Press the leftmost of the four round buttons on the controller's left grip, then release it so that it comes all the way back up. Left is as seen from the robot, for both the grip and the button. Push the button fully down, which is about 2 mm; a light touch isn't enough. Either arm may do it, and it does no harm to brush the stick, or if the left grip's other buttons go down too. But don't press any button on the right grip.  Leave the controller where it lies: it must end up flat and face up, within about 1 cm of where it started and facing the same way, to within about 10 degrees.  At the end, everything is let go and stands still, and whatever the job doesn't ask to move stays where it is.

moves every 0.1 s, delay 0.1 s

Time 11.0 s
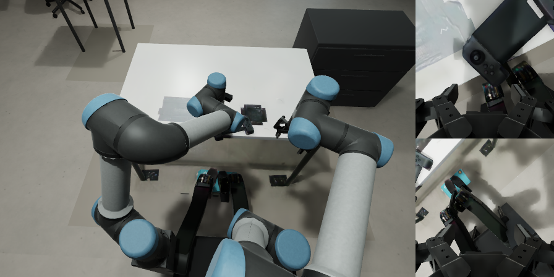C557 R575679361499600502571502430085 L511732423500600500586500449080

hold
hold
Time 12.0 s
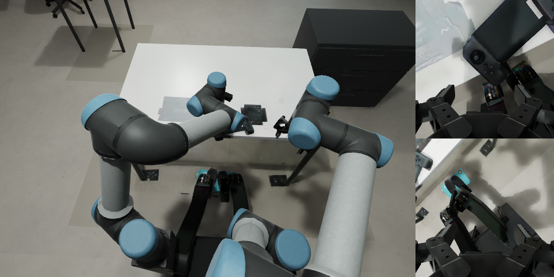C557 R575679361499600502571502430085 L511731423500600500586500449085

hold
hold
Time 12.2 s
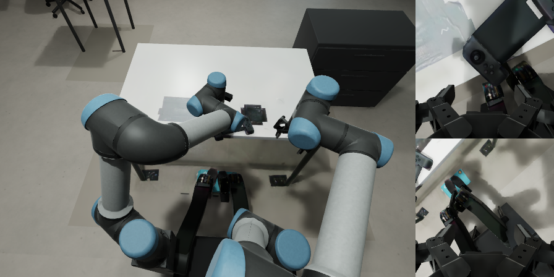C557 R575679361499600502571502430085 L511731423500600500586500449085

hold
hold
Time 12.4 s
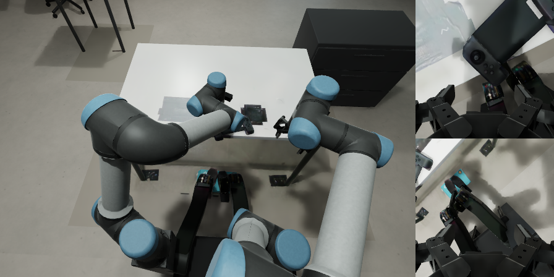C557 R575679361499600502571502430085 L511731423500600500586500449085

done
